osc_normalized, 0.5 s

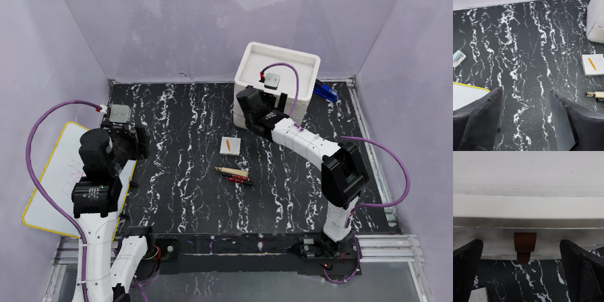R 458 -109 200, 87 -34 -35, -35 -94 5, 84. L 251 286 323, 94 -14 -31, -14 -99 -1, 54. Camera -178 32 975, 50 0 -87, -1 -100 -1

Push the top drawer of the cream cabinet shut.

[-0.001, 0.005, -0.002, 0.000, 0.000, 0.000, -0.83, 0.000, 0.000, 0.000, 0.000, 0.000, 0.000, -0.19]
